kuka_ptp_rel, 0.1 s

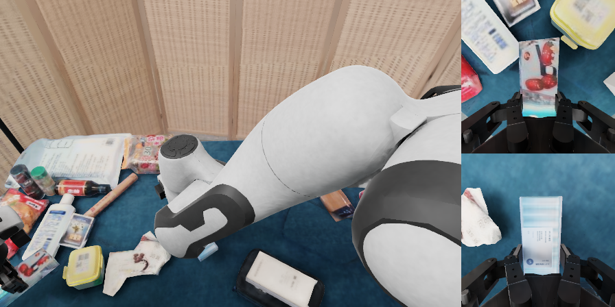R joints 33 17 12 -131 -9 148 -31, 374 131 77, 2 -1 -100, 62 -79 2, 51. L joints 36 -5 13 -162 4 157 40, 242 529 82, -1 0 -100, -62 -78 0, 41. Camera -4 36 784, 68 1 -73, 3 -100 1

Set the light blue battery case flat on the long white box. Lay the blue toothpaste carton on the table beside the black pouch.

R: PTP_REL {A1 0.02, A2 -0.66, A3 0.00, A4 -0.02, A5 0.33, A6 -0.56, A7 -0.30}
R: GRIP(35.7)
L: PTP_REL {A1 0.18, A2 -0.71, A3 -0.15, A4 0.13, A5 0.08, A6 -0.82, A7 -0.03}
L: GRIP(31.7)
